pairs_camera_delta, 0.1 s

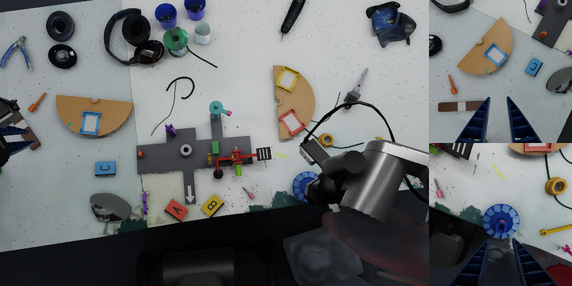R 260 110 737, 1 18 98, 82 -56 10, 35. L -438 -12 693, 33 -9 94, 59 79 -13, 25. Camera 859, 0 -17 -99

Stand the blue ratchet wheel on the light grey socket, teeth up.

R: position x=+0 y=+0 z=+4 rotation rx=+0.1 ry=+0.0 rz=+0.1 grip=-1 | L: position x=+0 y=+0 z=+0 grip=-1
